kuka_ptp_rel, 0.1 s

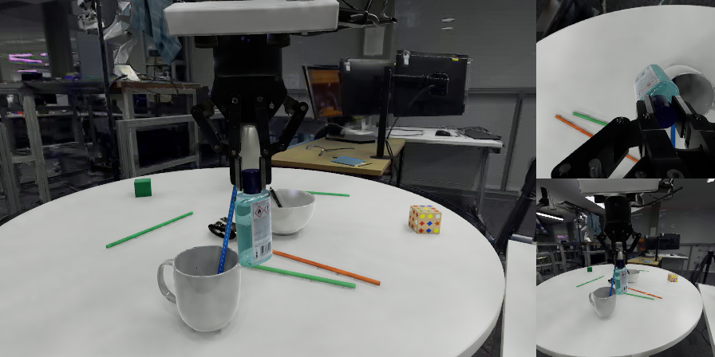R joints 5 3 30 -127 0 129 89, 430 305 224, -4 0 -100, 81 59 -3, 23. Camera 192 595 319, 58 -78 -25, -80 -60 1

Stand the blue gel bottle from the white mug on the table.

PTP_REL {A1 0.26, A2 -1.12, A3 0.23, A4 -2.09, A5 0.76, A6 1.27, A7 0.10}
GRIP(0.0)
